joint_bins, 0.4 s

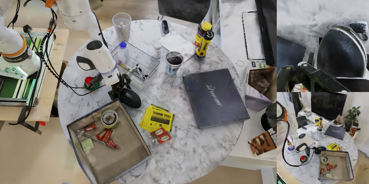R joints 7 42 -13 -138 20 203 8, 522 -143 22, 34 -28 -90, 51 86 -7, 88. Camera 602 -595 974, -1 45 -89, 100 2 0

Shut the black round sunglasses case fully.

173 95 91 111 148 99 116 255
